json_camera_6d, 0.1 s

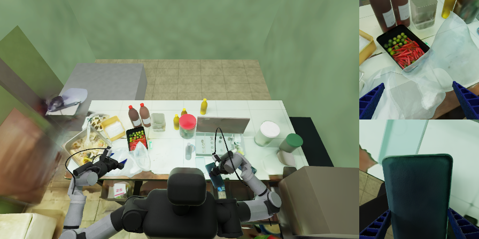R 248 383 1252, -27 43 86, 90 -21 39, 81. L -395 245 1164, 36 -26 90, 91 31 -27, 103. Camera 1337, -2 -57 -82
{"right": {"position": [0.248, 0.383, 1.252], "rotation": [-0.345, -0.878, 0.332, 0.899, -0.207, 0.386], "gripper": 0.081}, "left": {"position": [-0.395, 0.245, 1.164], "rotation": [0.203, -0.914, -0.351, 0.912, 0.307, -0.273], "gripper": 0.103}}

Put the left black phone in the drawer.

{"right": {"position": [0.304, 0.410, 1.254], "rotation": [-0.237, -0.893, 0.383, 0.946, -0.123, 0.300], "gripper": 0.067}, "left": {"position": [-0.395, 0.245, 1.164], "rotation": [0.203, -0.914, -0.351, 0.912, 0.307, -0.273], "gripper": 0.103}}
